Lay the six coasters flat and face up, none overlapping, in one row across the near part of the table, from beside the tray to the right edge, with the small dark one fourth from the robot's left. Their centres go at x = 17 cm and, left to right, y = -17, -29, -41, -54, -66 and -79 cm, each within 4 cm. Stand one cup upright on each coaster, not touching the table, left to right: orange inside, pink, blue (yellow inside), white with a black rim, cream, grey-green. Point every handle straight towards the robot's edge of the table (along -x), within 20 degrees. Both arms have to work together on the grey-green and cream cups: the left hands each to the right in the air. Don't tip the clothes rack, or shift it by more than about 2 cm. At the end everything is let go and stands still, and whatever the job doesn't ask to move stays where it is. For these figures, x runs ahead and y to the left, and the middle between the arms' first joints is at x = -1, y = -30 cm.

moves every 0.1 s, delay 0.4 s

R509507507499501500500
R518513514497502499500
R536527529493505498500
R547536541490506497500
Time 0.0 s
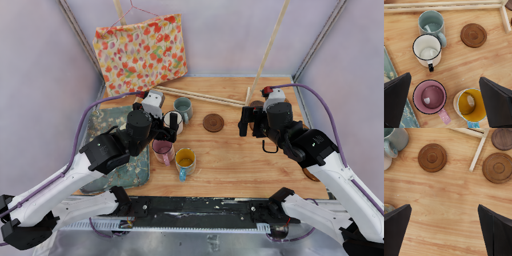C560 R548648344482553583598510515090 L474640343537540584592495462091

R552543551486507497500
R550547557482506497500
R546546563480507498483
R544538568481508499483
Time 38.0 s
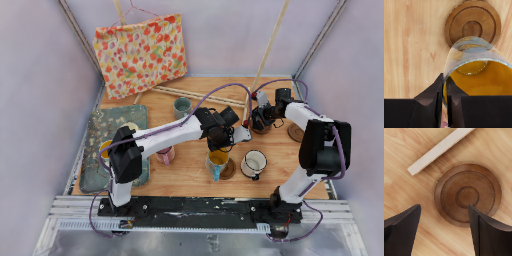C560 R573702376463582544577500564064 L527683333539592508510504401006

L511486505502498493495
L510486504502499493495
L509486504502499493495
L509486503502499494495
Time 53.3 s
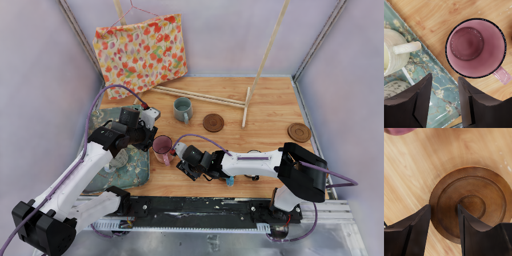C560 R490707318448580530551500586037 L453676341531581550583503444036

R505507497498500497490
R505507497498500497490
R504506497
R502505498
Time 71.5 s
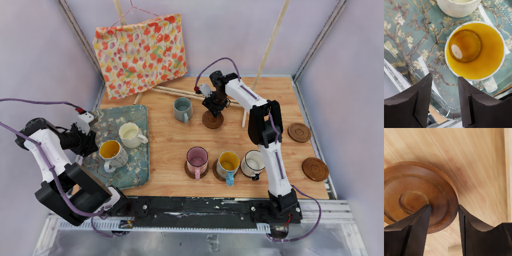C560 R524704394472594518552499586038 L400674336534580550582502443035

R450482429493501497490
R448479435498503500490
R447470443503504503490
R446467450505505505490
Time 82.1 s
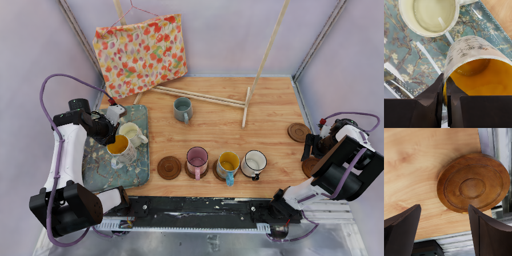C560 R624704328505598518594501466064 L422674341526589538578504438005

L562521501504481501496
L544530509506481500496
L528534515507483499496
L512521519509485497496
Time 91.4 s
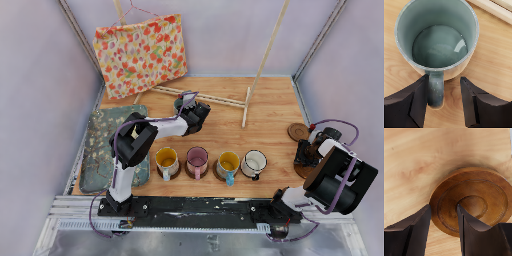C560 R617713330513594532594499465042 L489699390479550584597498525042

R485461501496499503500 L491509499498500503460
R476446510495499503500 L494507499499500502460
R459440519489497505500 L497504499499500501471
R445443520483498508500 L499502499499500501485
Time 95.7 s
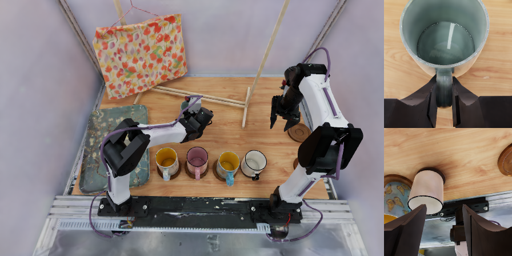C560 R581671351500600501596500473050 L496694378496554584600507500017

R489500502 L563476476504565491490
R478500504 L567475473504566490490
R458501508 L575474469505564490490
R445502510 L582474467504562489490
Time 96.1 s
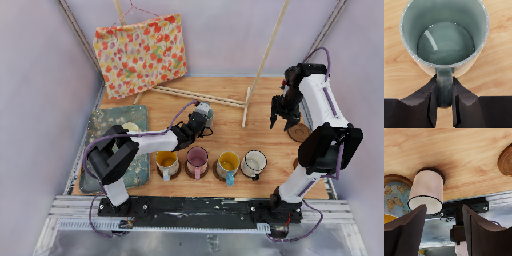C560 R581671351500600501596500473050 L508693370536555575589504455017

R448503510 L575477466504551490490
R456503508499503501500 L563480463502542491490
R477502503499505501500 L542484466501530493490
R491501500499505500500 L529484472500523493490
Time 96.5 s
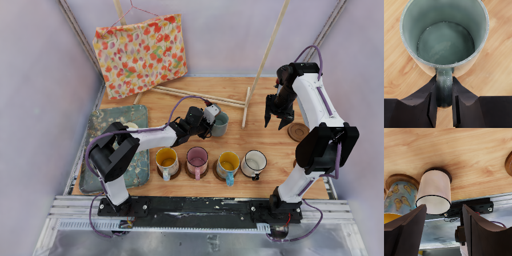C560 R574671353500600502597500475050 L521692365568555548558500418017

R498500498499504500500 L520483480500517493490
R500500498 L517482485500515493490
R501500498 L516481488500513493490
R501500498 L516481489500513492490
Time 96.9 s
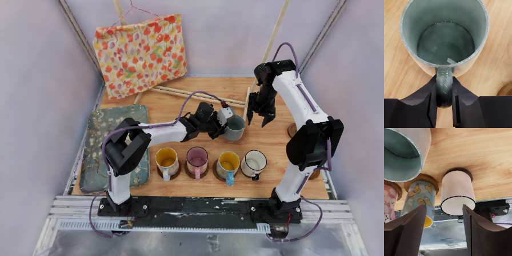C560 R560671356500600503597501477050 L534691361580553529534500406017

R501500498 L515482489500512492490
R501500498 L512487488500511493490
R501500498 L509492489499509495490
R500500498 L507493491499507496490
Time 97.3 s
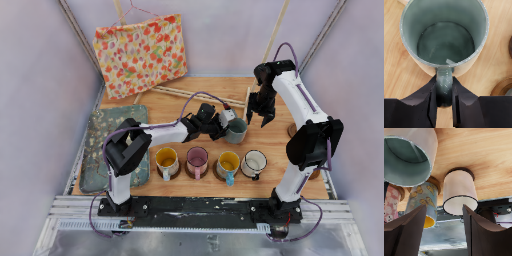C560 R560672356500600503597501474050 L536691358581553525529500404017

L505495494499505497490
L504496497500503497490
L502497499
hold
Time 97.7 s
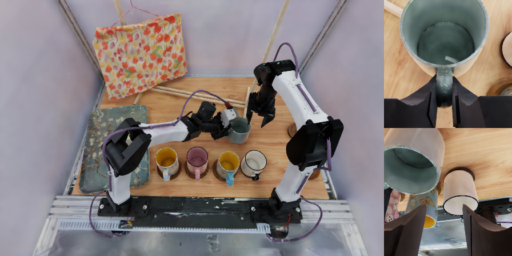C560 R560672356500600503596501474050 L539688356585550519523499403017

hold
L498502500
L498503500
L498503500
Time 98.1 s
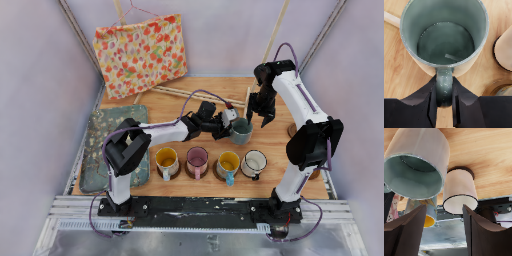C560 R560671355500600502596500474050 L540686355587547516518499402017

L498503500
L498503500
L498503500
L498503500
L498503500
L498503500
L498503500
R499512497 L498503500
R499523494500501500500 L498503500
R499534494 L498502500
R499534499503501501500
R498526506507501502500
R498521509508501502500
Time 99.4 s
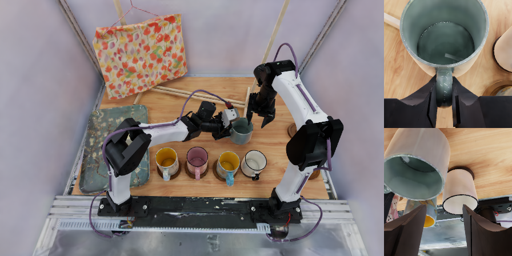C560 R560673354501600500596500474050 L540686355587547516518499402017

R497514509507501501500
R498510508507501501500
R498504506506501501500
R499502504505501501500
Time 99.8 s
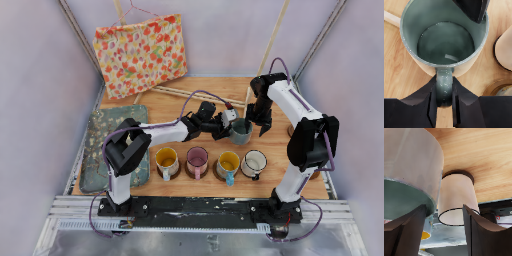C560 R560684351502600495596497473050 L540687355587547516519499402017

R499498503505501501500
R499497503504500501500
R499497501504500501500
R499496501503500501500
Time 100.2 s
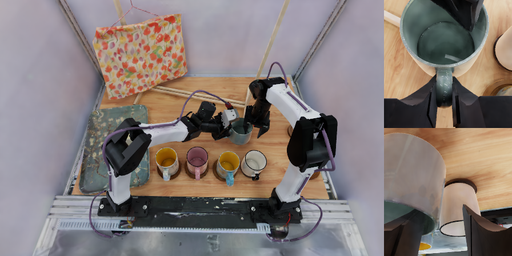C560 R560689352501600498596498473050 L540687355587547516519499402017

R500496501503500500460
R500496501502500500460
R500497500501500500462
R503496498499500498488 L498502501
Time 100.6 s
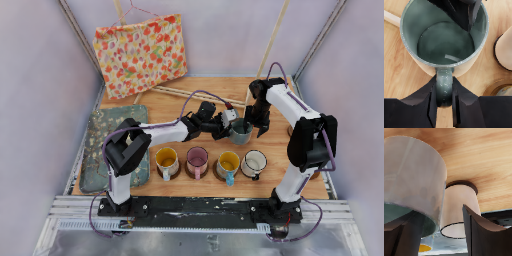C560 R560689353501600499596499473050 L540687355587547516519499402017

R502496497499499499489 L498502500
R502496496499498500489 L498502500
R502496496499497500490 L498502500
R501496496498496500490 L498502500
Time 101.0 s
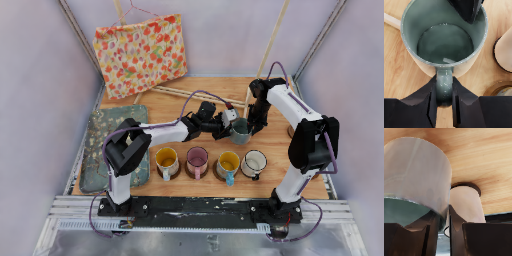C560 R559688354499600503596501471012 L540686355587546516519499402017

R501496496499496500490 L498502500
R501496496499496500490 L498502500
R501496496499496500490 L498502500
R501496496499496500490 L498502500
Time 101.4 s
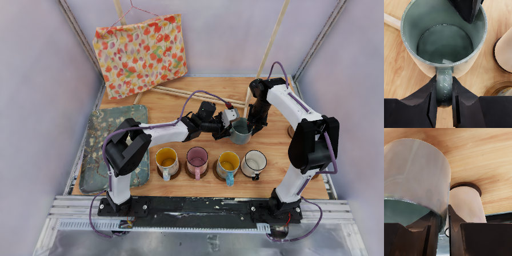C560 R559688354500600503595501469011 L540686355587546516518499402017

R501496496499496500490 L498502500
R501496496499497500490 L498502500
R502496496499497500490 L498502500
R502496497499497500490 L498502500
R502496497499497500490 L498502500
R501497496499497500490 L498502500499500502526
R501497496 L498503500499500502526
R501498496 L495503500499499502524
R497500500499504501492 L493502500
R497501502500505501492 L488500500
R497502502500505501492 L484499499
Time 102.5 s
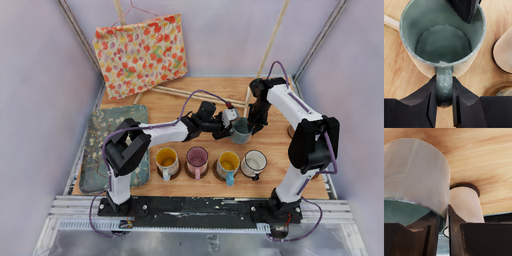C560 R560688354501600503596500474010 L540685354588546515518499402029

R498503502500505500492 L475495498
R499503503501505499492 L469492496
R513504505501501499492 L455488505500490502500
R528504507501497498492 L445485515501482502500
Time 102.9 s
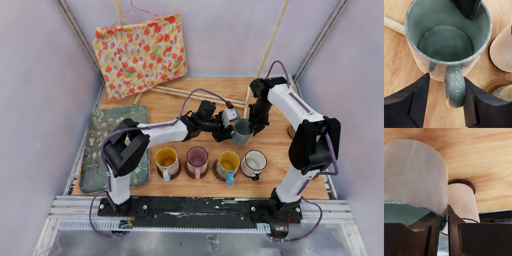C560 R560687353500600502597500477009 L540684354588546514517498401042

R552505511501487498492 L437491523500468503500
R571506515501480497492 L433499527499457503500
R581507518502469497492 L438509515496451503500
R584508520502460497492 L441513509495447503500
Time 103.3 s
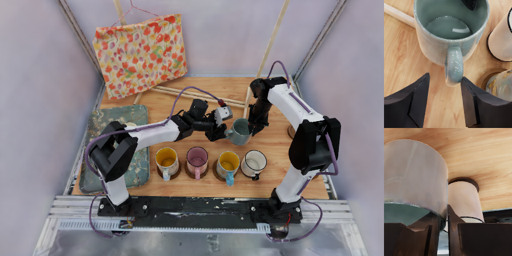C560 R560687352499600501596501474009 L531680354587547518522497402042

R583510515502451496492 L443511506496444502500
R581512510502446496492 L445508503497442501500
R576512500503443496492 L445510498496442501500
R572513493503442496492 L442513496495440502500
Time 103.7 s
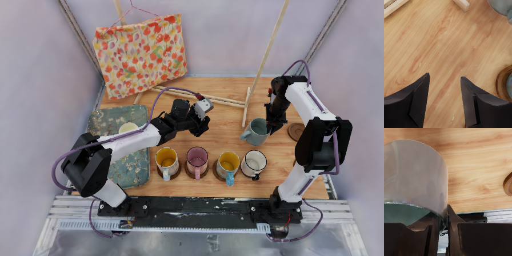C560 R581686354502600500599498487009 L510676361572549550557500418042

R562513477504443496492 L438515495495439502500
R555507468506445495492 L438511493496439502500
R549506462508450495492 L440507493498440502500
R546509461508455496492 L440511491497442503500
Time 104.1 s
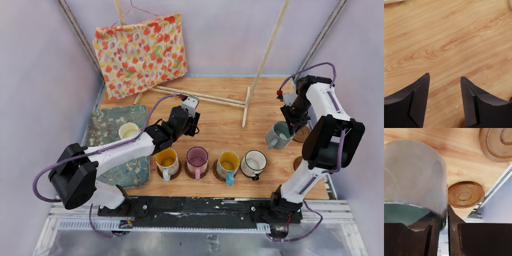C560 R602687353503600501597497525009 L497674363543550575587499451042

R537520475507465497492 L439516487496445505500
R528529487505473497492 L437517484496447506500
R517525504505481498492 L430515483496446507500
R511517513506487498492 L422513482496445507500
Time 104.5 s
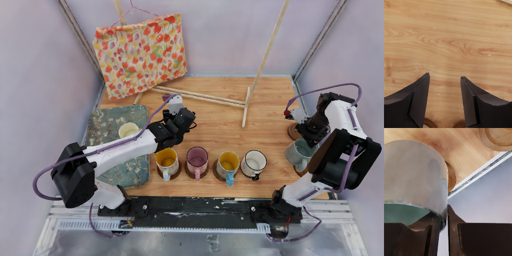C560 R619689339503600503575496566009 L481674364499553585600495504042

R510508516506493497492 L414514480496446508500
R509507512505497497492 L410514477496449508500
R507507509504499498492 L431522478497464508500
R506507507503500498492 L455529481497478507500
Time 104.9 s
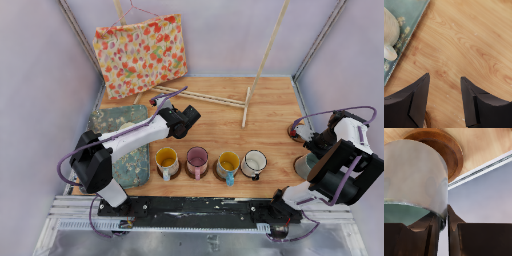C560 R627694327502600504556495583009 L468676363461559571585494552042

R506506506 L481528484495491507500
R505505505 L492523486494497507500
R504503503 L498516491495500506500
R502503501 L499513491495501506500
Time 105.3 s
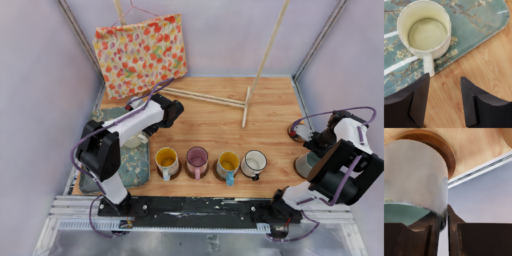C560 R628695329502600508550492586009 L441679360430560539544493590042

R500503499 L498512491494501506500
R499503498 L498512491494501506500
R499502499 L497511491494501506500
L497507493495501505500
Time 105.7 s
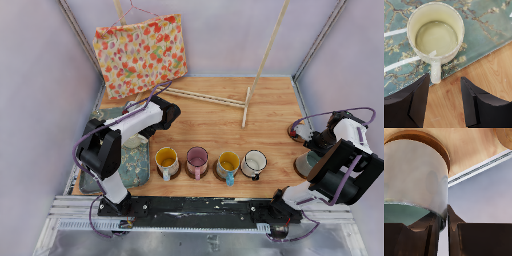C560 R629696331504599511550489586009 L438682359427559535538493592042

L498501495497501503500
L499498498
L499497499
L500497500
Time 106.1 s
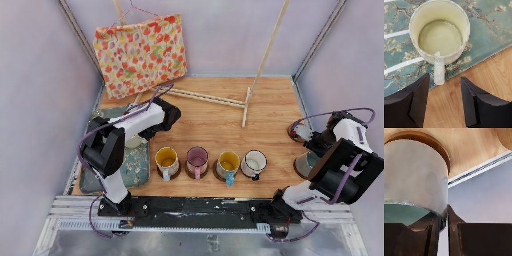C560 R629696331504599510550489586009 L438685358425558532537496593042

L500498501
L500498502
L500498502
L500498502
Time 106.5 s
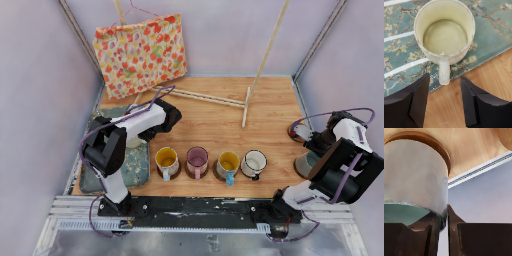C560 R629697331503599510550490586009 L437685356424557531538500592042

L500498502
L500498502
L500498502
L500499502
L500499502
L500499502
L501499502
L501499502
hold
R502501501500503500492
R503504502501507500492
R503507502500507500492 L501499501
R502509502500507500492
R502509502501504500492
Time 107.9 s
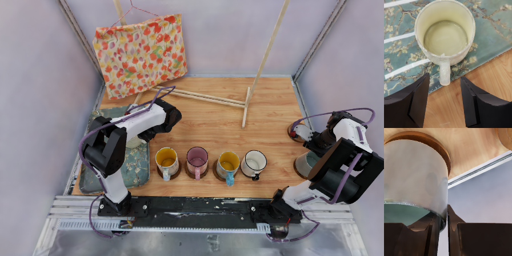C560 R629697331503599510551490586009 L437685356424557531538501592042

R501510500
R500509499
R498508497
R498507496498501501520
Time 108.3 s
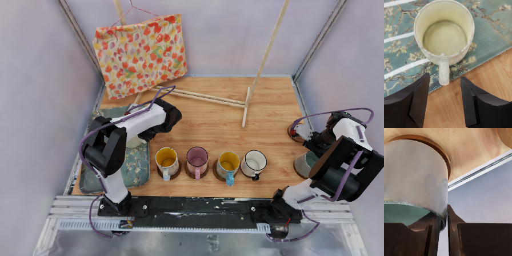C560 R629698331503599510556490583009 L437685356424557531538500592042

R498506496498500501520
R497502496498500501518
R497499496
R497486497
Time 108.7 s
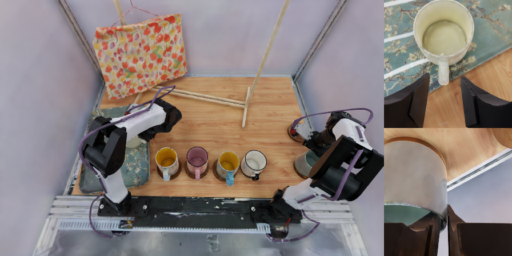C560 R630699332504599511556488582009 L437685357424557531538500592042

R498473498
R494449502500507502500
R489432504500515503500
R473448512500528505500
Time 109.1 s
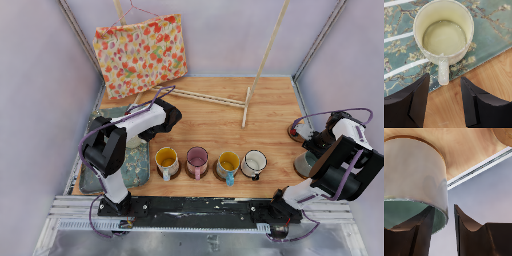C560 R630699332505599511557488582028 L437685357424557532538500592042

R457474519499537508500
R453508525497547512507
R462525532497554513507
R481527540500560511515
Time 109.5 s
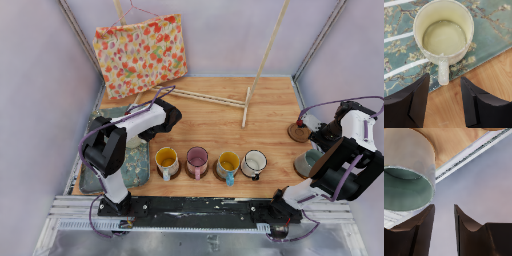C560 R632687334507599512560486578028 L437685357424557532538500592042

R491524547504563508511
R499522554508563505519
R501523559510562504512
R503530563510559503518
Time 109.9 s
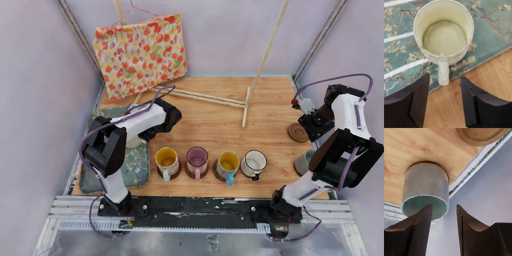C560 R620683345503600509587493548035 L437685357424557532538500592042

R505536567510556503510
R505539552508542502507
R503540536506529501500
R501525519504516499500
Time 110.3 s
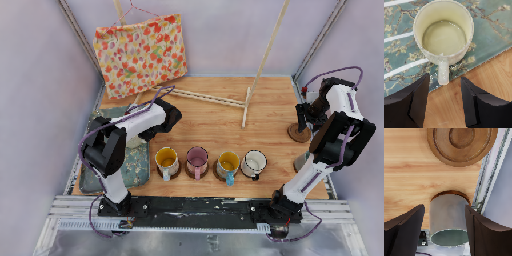C560 R621691360504599511600497492056 L437685357424557532538500592042

R501513511504509498500
R500507506502504499500
R499507503
R499505502
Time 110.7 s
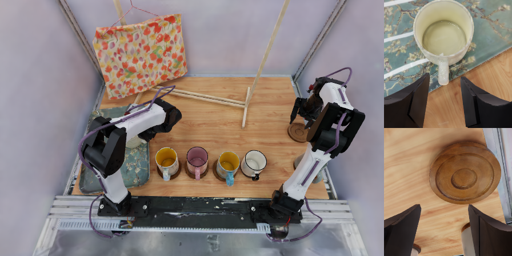C560 R622702373506599513590500456065 L437685357424557532538500592042

R499505502
R499505501
R498505500
R499504499
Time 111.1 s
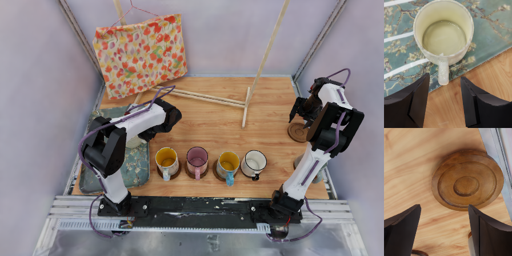C560 R623703376508598516586501449065 L437685357424557532538500592042

R499503499
hold
hold
hold
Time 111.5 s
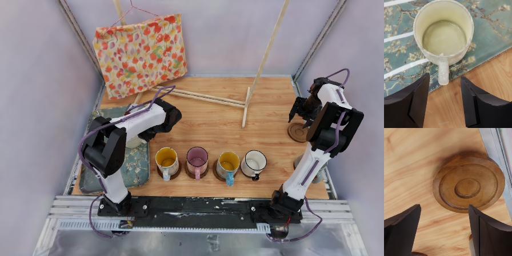C560 R622704376509598517586501449065 L437685357424557532538500592042

hold
R500510500
R500520501
R501526501
R501527502
R502520504
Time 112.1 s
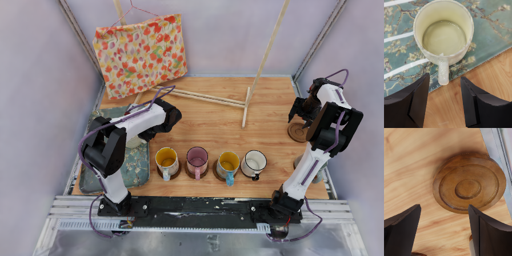C560 R622705376509598516586501449065 L437685357424557532538500592042

R502514505
R503507506503500498500
R502504505
R502504505
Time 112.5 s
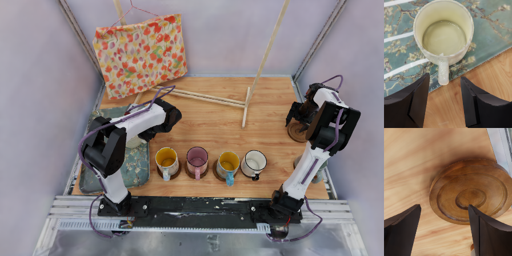C560 R622713375507599514586500449065 L437685357424557532538500592042

R502503505
R502503505
R502503505
R502503505
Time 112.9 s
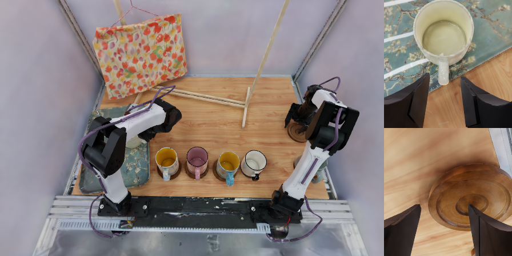C560 R622715375509599513586499449065 L437685357424557532538500592042

R502503505
R502502505503500500460
R502501505503500500460
R500501506503500501460
R499502504503500502464
R499502504503500502464
